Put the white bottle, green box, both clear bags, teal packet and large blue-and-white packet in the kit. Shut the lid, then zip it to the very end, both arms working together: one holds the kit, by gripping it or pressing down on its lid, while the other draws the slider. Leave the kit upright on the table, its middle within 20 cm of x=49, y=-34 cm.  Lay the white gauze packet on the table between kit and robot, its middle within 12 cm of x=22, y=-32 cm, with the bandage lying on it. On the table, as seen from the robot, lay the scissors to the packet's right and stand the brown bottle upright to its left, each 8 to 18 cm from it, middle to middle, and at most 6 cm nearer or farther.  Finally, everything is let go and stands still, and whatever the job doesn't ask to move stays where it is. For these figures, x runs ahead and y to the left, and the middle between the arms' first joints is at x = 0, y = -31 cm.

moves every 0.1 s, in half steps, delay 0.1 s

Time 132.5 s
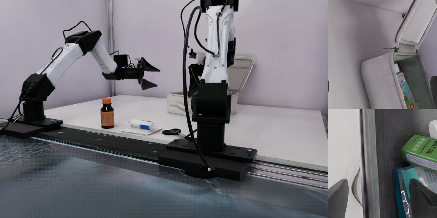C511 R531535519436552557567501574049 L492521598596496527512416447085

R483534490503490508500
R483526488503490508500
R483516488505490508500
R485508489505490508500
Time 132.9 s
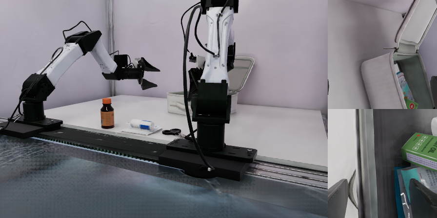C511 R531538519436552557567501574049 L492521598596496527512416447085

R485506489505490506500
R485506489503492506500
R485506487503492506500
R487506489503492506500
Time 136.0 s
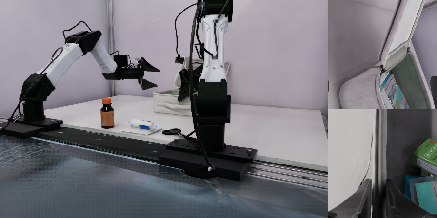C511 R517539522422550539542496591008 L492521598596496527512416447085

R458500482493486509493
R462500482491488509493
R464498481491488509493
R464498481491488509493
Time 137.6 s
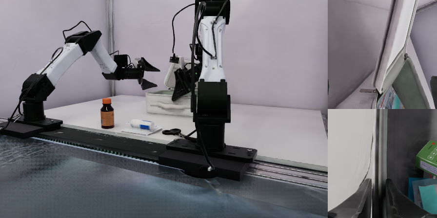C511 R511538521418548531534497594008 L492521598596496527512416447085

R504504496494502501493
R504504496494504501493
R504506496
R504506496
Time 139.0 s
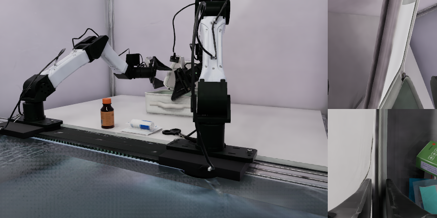C511 R510538521417547531535499594008 L508519600596495526511417446085

R502506496 L529512505
R504504498 L526510504
R502502496 L518504496498500502500
R498502496500502496492 L511500493500500502500
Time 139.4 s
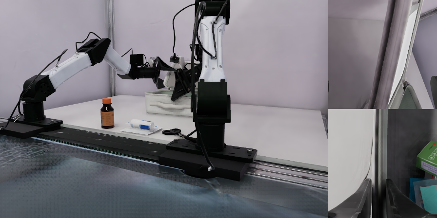C511 R510538521417546531535499594008 L512520601596496527511417446085

R491500489502506496492 L502486476509506505500
R484498483502508498492 L498472460517512506500
R473494470502512496492 L487452427533526509500
R463494467502514496492 L480416397549538509500
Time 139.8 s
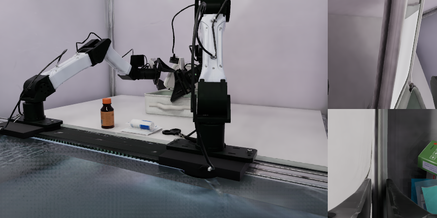C511 R509539518418546533537500593008 L512523599597498526513417446085

R452494458504514496492 L470394370567550504500
R446494457505514493492 L460392355580558498500
R444492457506516495492 L454416350586558494500
R444492459508516495491 L451438348588554492500
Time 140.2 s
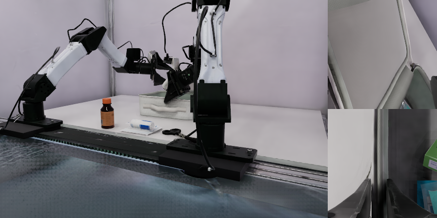C511 R502539508420547537543503590009 L507515584600500507505431428086

R448492463510514495491 L452456356583546490500
R451492467510512495491 L455460362579540486500
R460494476512510495491 L463458381573536485500
R464494481512508495491 L468462395565532484500
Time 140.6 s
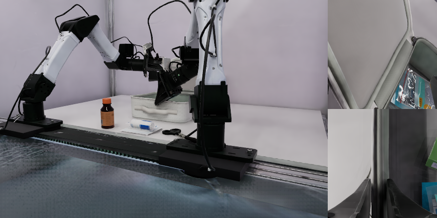C511 R494539498423548541549505587009 L500512565599500489490456411086

R473494489512504495491 L474466414553528485500
R475494492512500495491 L477474426543524488500
R482494500512496495491 L483476445531518491500
R488494503512496497491 L490478459523514492500
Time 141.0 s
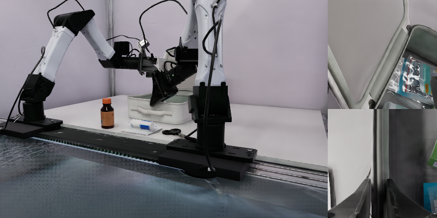C511 R491539495425549544553505585009 L496510554598499479480476405086

R490494505512494497491 L493480469516512495500
R490494505514494497491 L495480472512510495500
R490494505512494497491 L495482472510510497500
R490494505512494497491 L496482474508508497500
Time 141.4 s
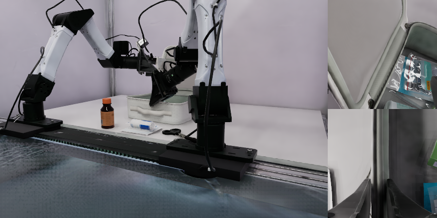C511 R491539494425549545554505584009 L496510553597499477477481404086

R493494507512492495491 L496484476508508497500
R493494507512492495491 L498488482504506498500
R493494507512494495491 L499496492
R495494507512494497491 L498504500
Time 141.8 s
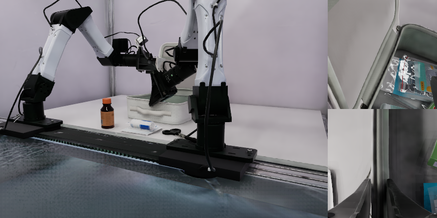C511 R491539494425549545554505584009 L495507549596498473473486405086

R495494507512494497491 L498508504
R495494507512494497491 L498508504
R497494508512494497491 L498506504
R497494506512494497491 L498506504
R497494508512494497491 L499506506
R497494508512494497491 L501504506
R497494508512494497491 L500504504
R497494506512494497491 L500504504
R497494508512494497491 L500504504
R497494506512494497540 L500504504
R497494508512494497540 L502504502
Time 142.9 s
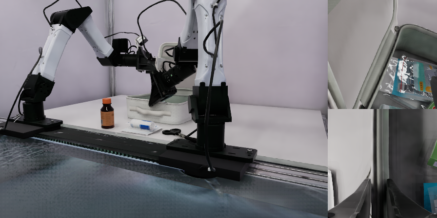C511 R490539494425549545554505584011 L495507549596498472472486405086

R497492510514494497540 L502504502
R502468540526496500540 L500504502
R502460546528498499536 L500504502
R502460546528498501523 L500504502
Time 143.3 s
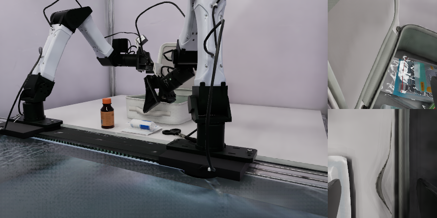C511 R489544489425554539552510585073 L495507549596498472472486405086

R500460544524500502500
R500462540522500502500
R499470532516500502500
R500480518510500501500
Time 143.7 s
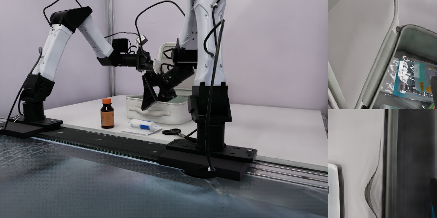C511 R489541493425551542550503586085 L495507549596498472472485405086

R502482502502500500500
R503480492494500501500
R501458492494500503500 L498500498512500497500
R501438490494500505500 L498496496524500494500
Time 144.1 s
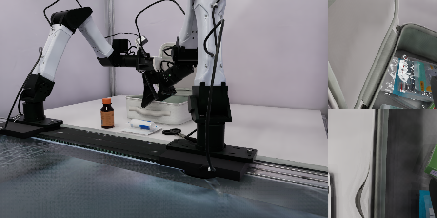C511 R489538495425549544550500586085 L495507549596498472472485405086

R524422482497504514500 L491494485547500487500
R550416475496508524500 L482490476567498484500
R591414467497516532500 L475480466586498478500
R615414461497522536500 L472456460602500472500
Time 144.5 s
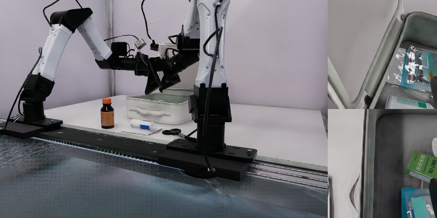C511 R495525497424542550554497584085 L493512547596501473473498404086

R618422451499522536500 L474442460614502469500
R609436441499522534500 L474444460616502469500
R585454442499516530500 L470452459616502469500
R567466445496512526500 L466462455615502467500
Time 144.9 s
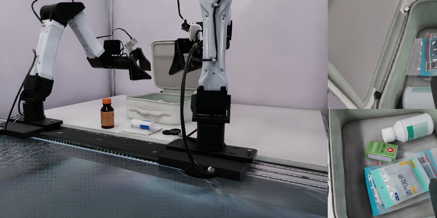C511 R518508496430526566568496573085 L488510539596503473474542413086

R548478453496508522500 L459476446614502469500
R536484458496506518500 L456486440612500469500
R525492464496504516500 L460496440600496478500
R517498466495504515500 L466502443593494483500
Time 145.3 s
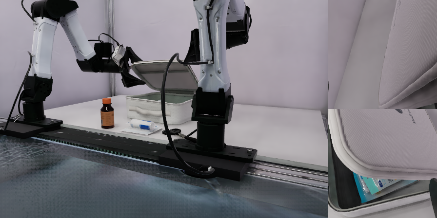C511 R529501492434517573574496567085 L481514529596506473479577440086

R509506471493502513500 L476500456579492488500
R506510475493502511500 L482502463568490494500
R498516480491500511500 L488502475556490497500
R492518483489500511500 L490502479546492498500
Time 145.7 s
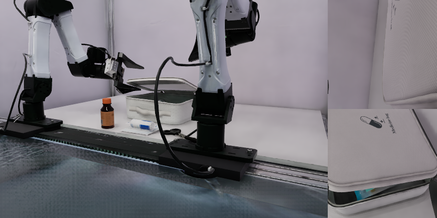C511 R533498490436514575576495565085 L477519521597511479482593467086

R488520483489500511500 L491500485534494499500
R488522483489500511500 L491502487526496502500
R488522483489498509500 L485498485518500500500
R490524483489498509500 L479494486514504501500
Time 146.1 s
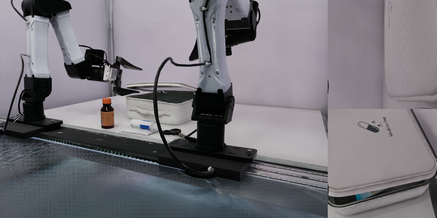C511 R533498490436513576576495565085 L475521519598514483482596480086

R491520487489498509500 L459492490508504499500
R493518489491500507500 L445492495506506499500
R495512492492500505500 L438490498504506500500
R497506494 L441488496504506500500
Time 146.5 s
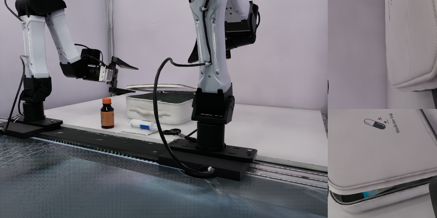C511 R532500488435514575575500566085 L470521520598515486482597483086

L453492486502508500500
L458498482500510500500
L468502483498510500500
L474502484498508500500
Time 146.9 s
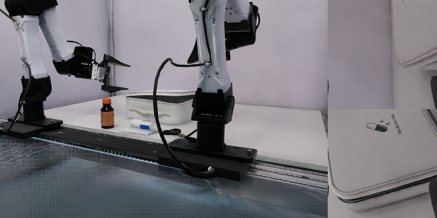C511 R532501487435515574575502566085 L463519522598515487483597485086

L482502484500508500500
R502496502 L488500481500508500500
R502496502 L492500483500508500500
R500496502 L494500482500506500500
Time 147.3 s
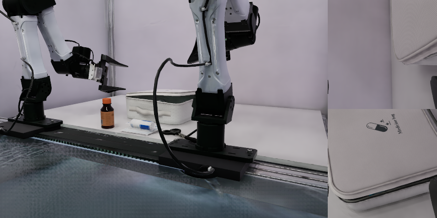C511 R532501487435515574575503566085 L461519522598515486483597484086

L495500484500506498500
R500496502 L495498484
L495498486
L497496492
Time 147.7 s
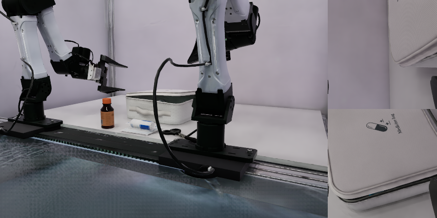C511 R532501487435515574576503566085 L461519521598515485483597484086

R500496502 L500496496
hold
hold
hold
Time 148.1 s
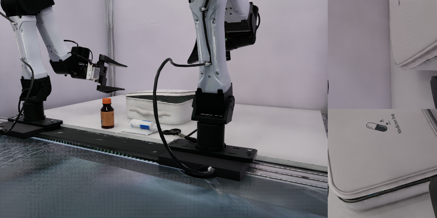C511 R532501487435515574575502566085 L460519520598514483483597485086

hold
hold
hold
hold
hold
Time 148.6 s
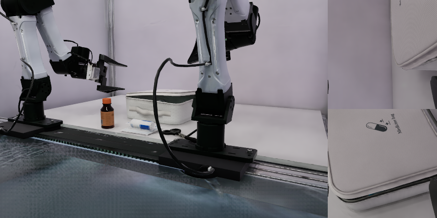C511 R532501487435515574575502566085 L460518520598514483484598485086

hold
hold
R501506508488506503500 L505504510486498505466
R499516512477514508500 L508504519477494510466
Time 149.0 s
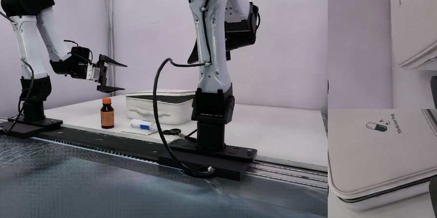C511 R532501487435515574575502566085 L460519520598514483483598485081

R494534525451526515500 L524494544458490518475
R489556533426538521500 L540480566444486523500
R480572544406550521500 L558478577431484531500
R478586548393562520500 L565496570417482538500
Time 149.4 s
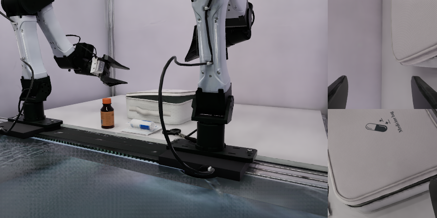C511 R530501491439524576579515559085 L464515527597517484479594472052

R478594542390572510500 L569524554408480549500
R479596536390578502500 L568538544405476555500
R484594526397584490500 L564544536407470561500
R490590519404588479500 L559548529410468565500
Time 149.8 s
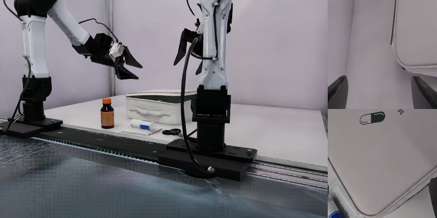C511 R522509499455555570588538527085 L476512537594528482467574441052

R495588511416590466500 L550550523416462570500
R499582508426592457500 L544550520423460574500
R501574506441584449500 L534552515431456579500
R501566506455578446500 L527552509440452582500
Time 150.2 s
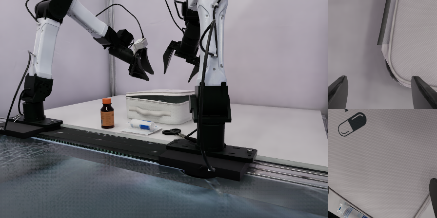C511 R515517503484582554594529484085 L489515545586547481461538416052

R500562504469562449500 L522548504451454577500
R498558504480550454500 L520544500461456572500
R510552499487536465500 L512534497472462561500
R522546498492526475500 L508524499481466552500
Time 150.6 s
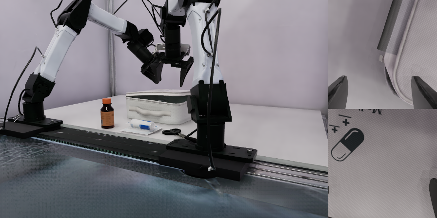C511 R509524505511590542592507461085 L499521549571569483469509405052

R530542495494520480500 L498514496488472541500
R528542495496514484500 L498506496493476533500
R525550492495512486500 L497500494496482524500
R523556490493510487500 L501496494498486518500
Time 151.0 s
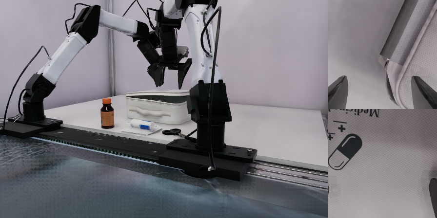C511 R509526505517590541590503456085 L502525550559579487479499402052

R523554490493510487500 L499494494499492512500
R522548494495510488500 L499492494499494508500
R522550494495510488500 L497490494501496506500
R522552494495508488500 L500486496
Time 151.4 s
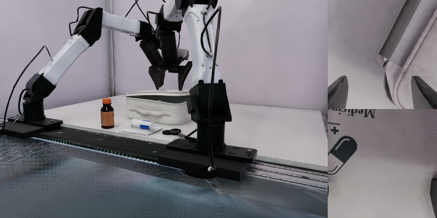C511 R509528505518590540590502456085 L503526550556582487482497402052

R520554494495508488500 L502486496
R520556494495508488500 L504486496
R520550494495508488500 L504488496
R521544492495508488500 L504492496
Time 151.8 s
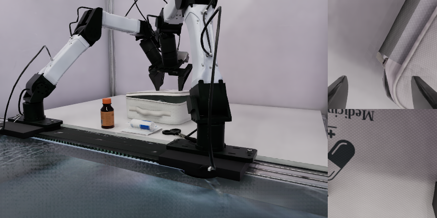C511 R509531505518590541590503456085 L503525550555583488483497401052

R521540492495508488500 L500498498
R521538492495508488500
R521536492493508487500
R521536490493508487500
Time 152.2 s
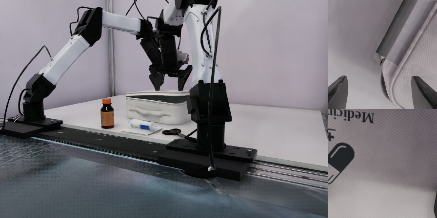C511 R509532505518589541589503455085 L503524549554583489484497401052

R519532490493508489500
R515526491495506492500
R511526489493504495500
R511524489491502495500
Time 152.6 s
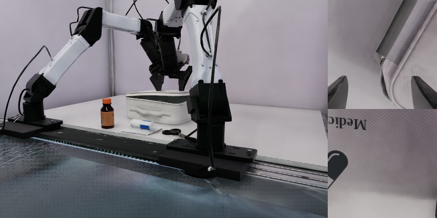C511 R510533505522589541588500453085 L503524549554583489484497401052

R511524489492502497500
R509524489492502497500
R509522489492502497500
R509522489492502497500
R509524487492502497500
R509522487492500497500
R509522487492500497500
R509522487492500497500
R509522487492500497500
R505524487492500497500 L502498500500500498460
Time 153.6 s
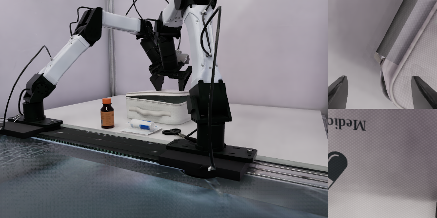C511 R510533505523588541588500453085 L503524549554583489484497401052

R499526488492500497500 L502498500500500498460
R499528488492500497500 L510504499500500500460
R501532486492500499500 L520510496498502500486
R501530486490500499500 L534516495500504498494
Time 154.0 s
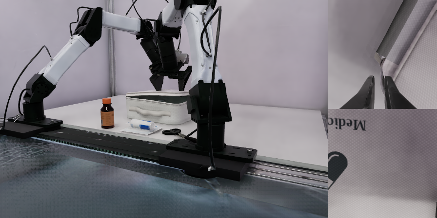C511 R510533505524588542588499453085 L503524550554583489484498401003

R501530486490500501500 L539526490
R501530486490500501500 L537536482
R501530486490500501500 L535534487498504500500
R499530486490500501500 L521534490
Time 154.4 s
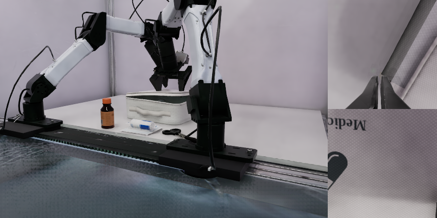C511 R510533505524588542588498453085 L508527549555583488482498402000

R501530486490500501500 L512532495
R501530486490500501500 L504530496
R501530486490500501500 L495536490498498502500
R501530486490500501500 L497518490
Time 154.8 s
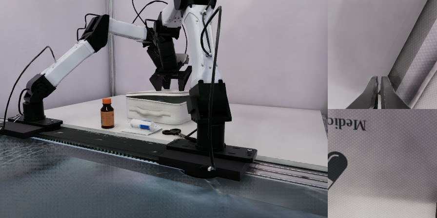C511 R510533505524588542588498453085 L510534549554583487481497402000

R501530486490500501500 L502492496
R499530486490500501500 L502484496
R501530486490500501500 L499484494
R501530486490500501500 L499484494
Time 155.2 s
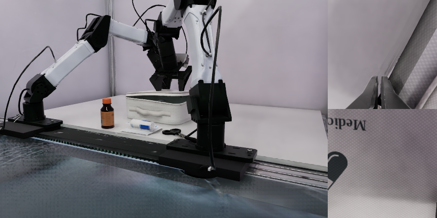C511 R510533505524588542588498453085 L510536549553583487481496402000

R501530486490500501500 L499484494
R499530486490500501500 L499482494
R499530486490500501500 L500482496
R501530486490500501500 L500482498
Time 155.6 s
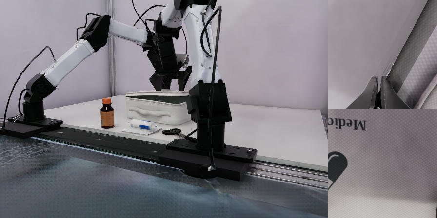C511 R510533505524588542588498453085 L509536548553583487481496402000

R501530486490500501500 L500488500
R501530486490500501500
R499530486490500501500 L498504502
R501530486490500501500 L498506502
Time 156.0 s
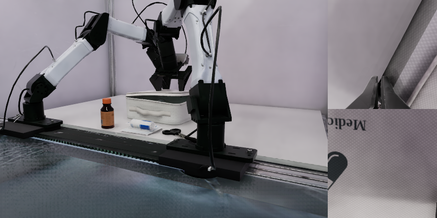C511 R510533505524588542588498453085 L510534548554583488482497402000

R501530486490500501500 L498506502
R501530486490500501500 L500506500
R501530486490500501500 L500506500
R501530486490500501500 L500506500
R501530486490500501500 L500506500
R499530486490500501500 L500506500
R501530486490500501500 L500504500
R501530486490500501500 L496506502
R501530486490500501500 L490506505500502500500
R499530486490500501500 L481508510
R501530486490500501500 L473508515
R501530486490500501500 L475498516502500498500
R501530486490500501500 L471492517500496498500
R501530486490500501500 L471492517500488498500
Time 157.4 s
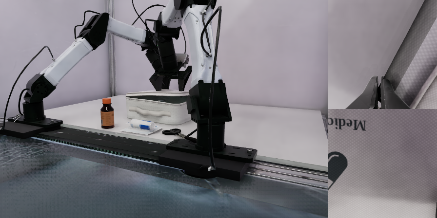C511 R510533505524588542588498453085 L508536548554583488482498402000

R501530486490500501500 L473492517498484498500
R501530486490500501500 L474492519498476500500
R499530486490500501500 L472492521498468500500
R501530486490500501500 L466492521498460500500
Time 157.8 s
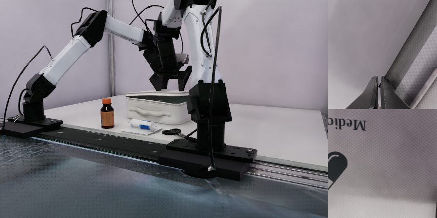C511 R510533505524588542588498453085 L506536550556582491488498401000

R501530486490500501500 L462492522500456500500
R499530486490500501500 L460492520498452502500
R501530486490500501500 L460494518498450502500
R501530486490500501500 L459496516498450502500
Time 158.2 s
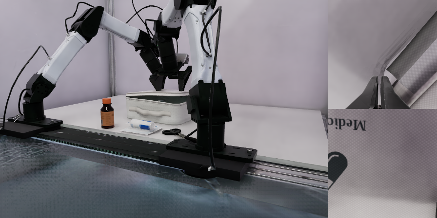C511 R510533505524588542588498453085 L503535552557582502506498400000

R499530486490500501500 L457498512498448500500
R499530486490500501500 L457500508496448502500
R501530486490500501500 L454502504496448502500
R501530486490500501500 L458502502496450502500
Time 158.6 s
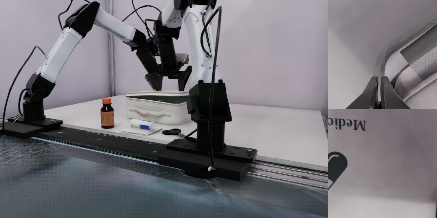C511 R510533505524588542588498453085 L499535553555582515527499404000

R501530486490500501500 L458504498496450502500
R501530486490500501500 L463502495496456502500
R499530486490500501500 L470500499500460502500
R501530486490500501500 L476498500502466502500
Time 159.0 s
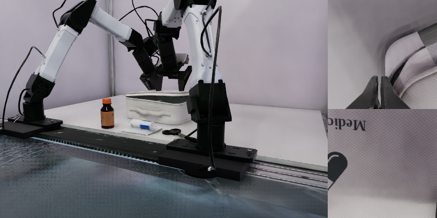C511 R510533505524588542588498453085 L493535553551583524547497412000

R501530486490500501500 L480496498502472502500
R501530486490500501500 L485496495502480502500
R499530486490500501500 L488494497502484500500
R499530486490500501500 L485496493502488500500
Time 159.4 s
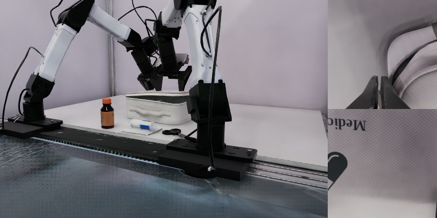C511 R510533505524588542588498453085 L491536553547583529557497418000

R501530486490500501500 L483496488502492502500
R501530486490500501500 L484496498
R501530486490500501500 L487496511502498502500
R499530486490500501500 L494492523506508497500
